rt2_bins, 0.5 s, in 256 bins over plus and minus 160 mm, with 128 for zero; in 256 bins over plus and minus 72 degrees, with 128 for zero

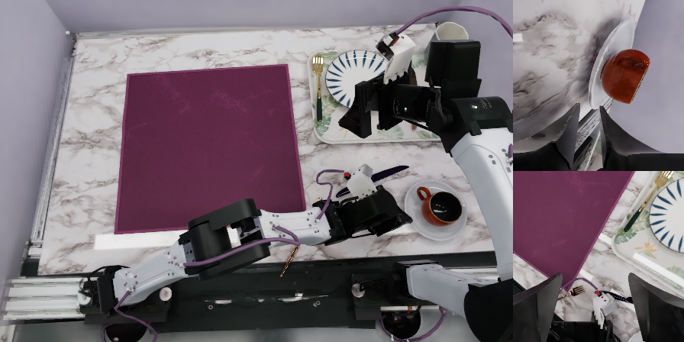R 334 -206 242, 57 55 -61, 54 -81 -22, 85. L 160 -339 33, 32 -78 -53, 20 -49 85, 25. Camera -22 3 839, 36 0 -93, -2 -100 -1

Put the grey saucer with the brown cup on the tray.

0 128 128 128 128 128 128 0 134 111 122 127 128 129 182
